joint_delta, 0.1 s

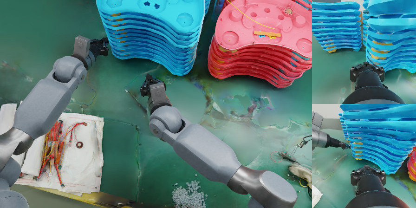R joints -7 81 -51 73 73 -20 36, 641 172 92, 71 40 -57, 49 -87 0, 0. L joints 17 -47 20 -61 -60 23 -2, 758 366 87, 81 -9 -58, -13 -99 -2, 0. Camera 183 19 1139, 32 8 -94, 25 -97 0

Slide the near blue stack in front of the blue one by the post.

L496502501502499500522500
